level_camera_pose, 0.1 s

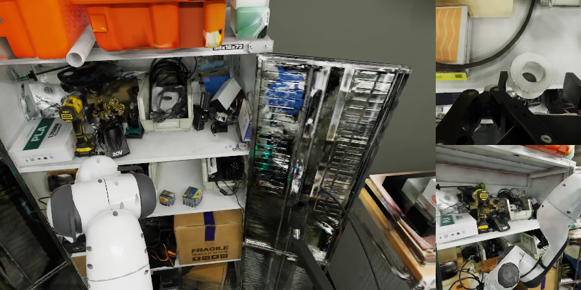R -498 976 787, -4 72 69, 100 0 6, 61. Camera 1011, 0 61 79, 100 0 0
R376744447496572569600500506061

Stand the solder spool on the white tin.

R375745449494571570600500508062
